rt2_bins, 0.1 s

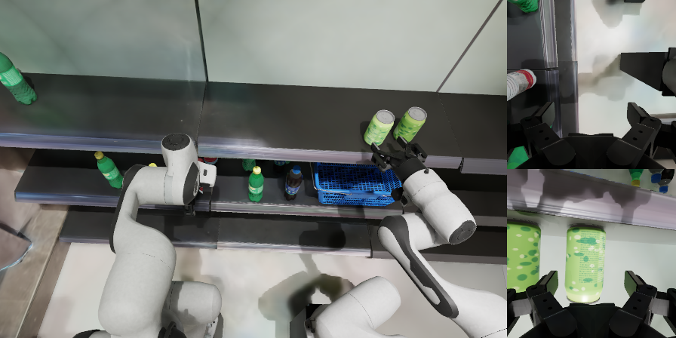R 449 -345 512, 94 28 -20, -30 95 -5, 78. L 324 251 303, -1 0 -100, -100 -1 1, 85. Camera -137 47 1250, 54 1 -84, 5 -100 2

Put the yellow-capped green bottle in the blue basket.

0 123 137 126 117 133 134 3 128 128 128 128 128 128 0
